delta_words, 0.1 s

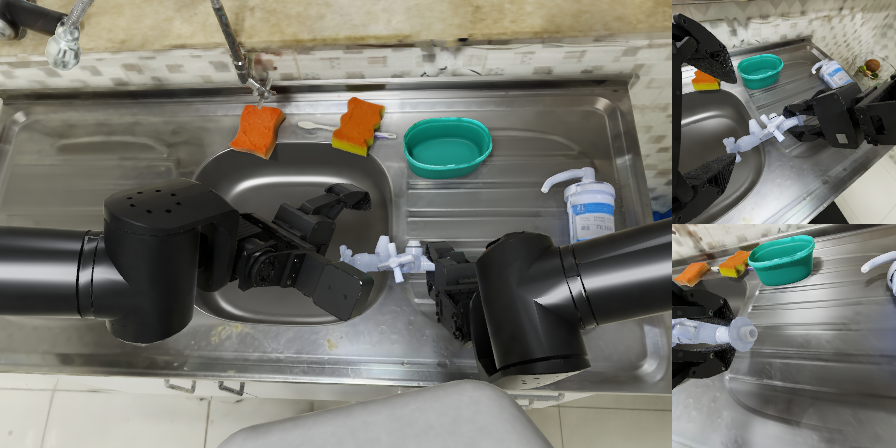R 64 796 258, -19 82 53, 0 54 -84, 24. L -41 698 265, 47 83 32, -41 52 -75, 92. Camera 852, -10 92 38, 99 10 0

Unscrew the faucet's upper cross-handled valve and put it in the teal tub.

R close 24 L right 25 down 13 near 21 tipnear 1 cw 4
